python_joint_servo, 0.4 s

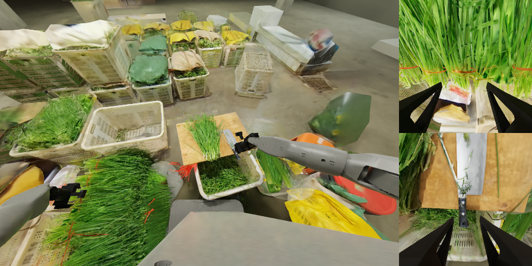R joints -54 -56 92 99 -107 -40 -39, 501 -238 422, 18 6 -98, 29 -96 0, 52. L joints -15 73 -31 -50 -19 -19 33, 205 868 329, -1 17 -99, -100 -7 0, 89. Torso joints -606. Base. Camera 162 59 1176, 54 -1 -84, 0 -100 1
right.servo_j([-0.935, -0.978, 1.604, 1.726, -1.861, -0.694, -0.682])
right.gripper.move(0.052)
left.servo_j([-0.267, 1.281, -0.546, -0.872, -0.325, -0.338, 0.573])
left.gripper.move(0.089)
torso.move(-0.606)
base.move(0.000, 0.000, 0.000)

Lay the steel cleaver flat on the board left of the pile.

right.servo_j([-0.928, -0.887, 1.610, 1.615, -1.857, -0.687, -0.667])
right.gripper.move(0.053)
